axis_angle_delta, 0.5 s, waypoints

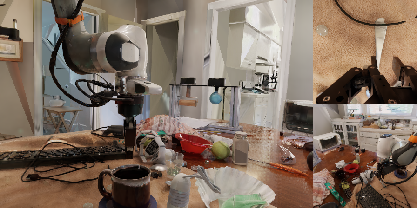R 519 89 53, 0 0 -100, 54 84 0, 27. Camera 173 -394 249, 67 73 -9, 74 -67 4

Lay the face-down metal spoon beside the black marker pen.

position: -0.7 0.1 -4.1; rotation: 0.04 0.00 1.00 0.8; gripper: 2.8
